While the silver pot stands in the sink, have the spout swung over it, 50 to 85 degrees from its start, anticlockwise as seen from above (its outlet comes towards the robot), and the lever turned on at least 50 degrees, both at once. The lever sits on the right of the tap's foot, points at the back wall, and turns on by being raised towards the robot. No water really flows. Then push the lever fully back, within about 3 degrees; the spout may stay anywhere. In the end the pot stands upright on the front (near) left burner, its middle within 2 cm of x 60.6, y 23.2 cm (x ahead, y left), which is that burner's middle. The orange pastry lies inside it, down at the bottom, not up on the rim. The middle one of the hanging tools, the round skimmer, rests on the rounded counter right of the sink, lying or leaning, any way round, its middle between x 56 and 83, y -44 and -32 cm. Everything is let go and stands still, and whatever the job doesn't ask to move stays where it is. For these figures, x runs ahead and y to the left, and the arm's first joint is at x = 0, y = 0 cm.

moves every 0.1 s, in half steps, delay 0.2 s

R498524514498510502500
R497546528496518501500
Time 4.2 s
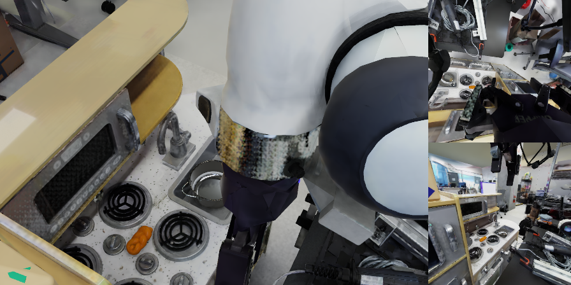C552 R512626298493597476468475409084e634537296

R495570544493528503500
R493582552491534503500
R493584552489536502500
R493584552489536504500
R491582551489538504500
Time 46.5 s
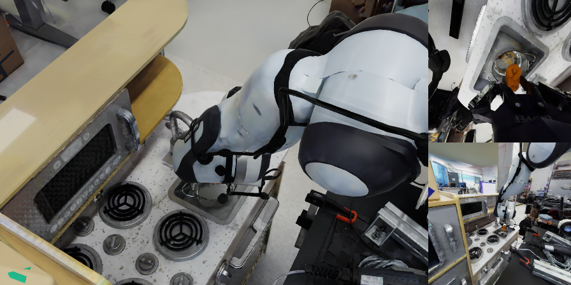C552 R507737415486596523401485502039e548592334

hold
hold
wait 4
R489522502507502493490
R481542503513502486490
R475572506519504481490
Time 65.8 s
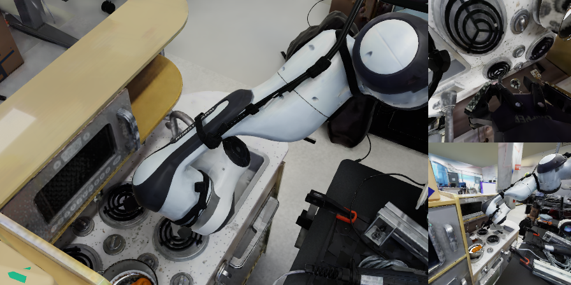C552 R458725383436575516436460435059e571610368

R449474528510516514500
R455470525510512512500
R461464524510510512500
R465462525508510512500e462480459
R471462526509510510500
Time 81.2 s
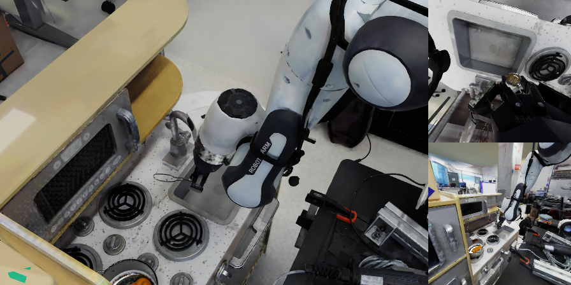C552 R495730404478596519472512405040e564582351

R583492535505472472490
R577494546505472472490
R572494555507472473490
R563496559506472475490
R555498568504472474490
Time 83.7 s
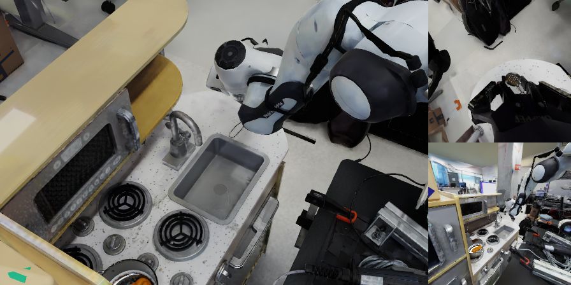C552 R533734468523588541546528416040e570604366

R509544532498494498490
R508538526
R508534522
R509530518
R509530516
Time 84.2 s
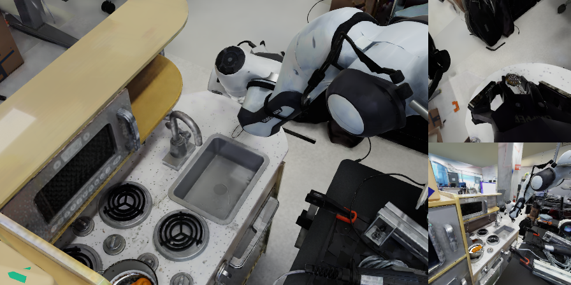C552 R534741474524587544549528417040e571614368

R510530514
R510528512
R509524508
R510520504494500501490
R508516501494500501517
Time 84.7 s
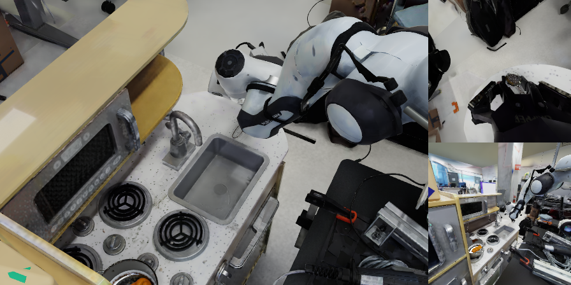C552 R534744477524586545550528418040e572619369

R508514499494500501517
R508514499494500501517
R511514498492500501510
R509512497494502501500
R505510497493502503500
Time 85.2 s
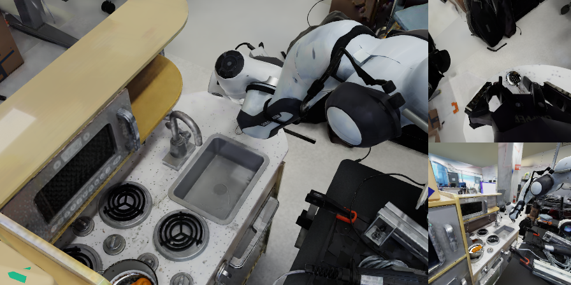C552 R534744477525586545550528418056e572621369

R500506498
R496502497
R496500497
R496500497
hold
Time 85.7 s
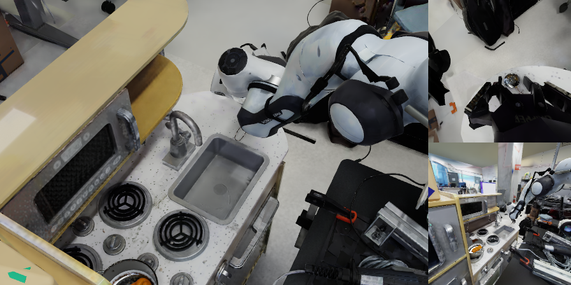C552 R535746477524588542549526417056e574622370

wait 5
R499478496
R495460491
R497430481
R499404469
R510386453
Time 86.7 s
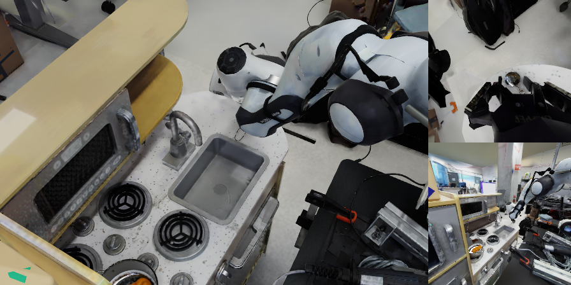C552 R534745477523588542549526417056e573620370

R520376441
R527390438
R531408438
R531440450
R529464462
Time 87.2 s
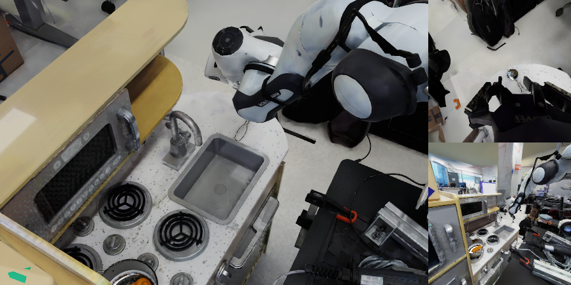C552 R532728473524588542550526417056e571605367

R523480473
R519488481
R515488486
R515490486
R513496484
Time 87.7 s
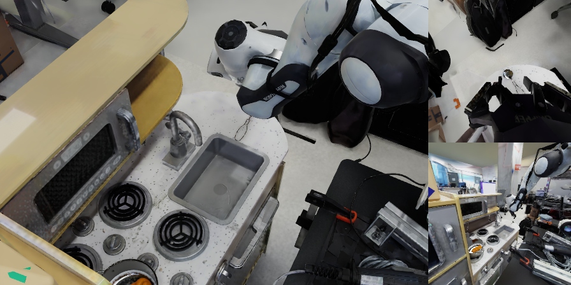C552 R534723470524588541550526417056e571596365

R511502486
R508504491
R503506496
R500504502
R497502506
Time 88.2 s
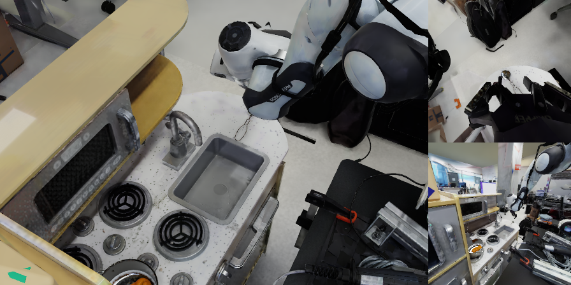C552 R535722467524588542549526417056e572593364

R497502506
R497502506
R497502506
R497502506
R497502506
R497502506
R497502506
R499504504
R499504504
R500506502
R500506502
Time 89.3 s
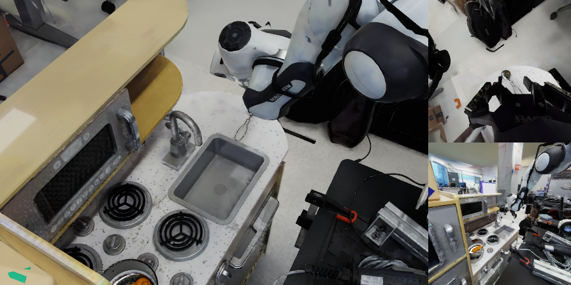C552 R535721468524588542549526417056e572593364

R502504502
hold
hold
hold
hold
hold
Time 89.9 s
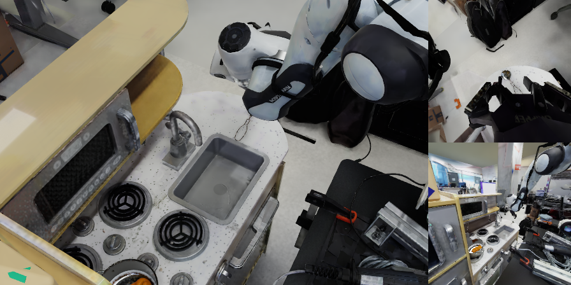C552 R535722468524588542549526417056e571594364

hold
hold
hold
hold
hold
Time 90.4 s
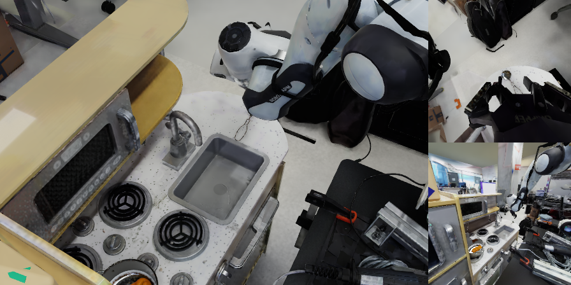C552 R535722468524587542549526417056e572594364

hold
hold
hold
hold
hold
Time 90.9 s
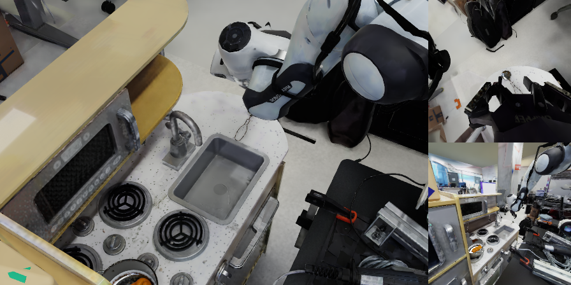C552 R535722468524587542549526417056e572594364

done
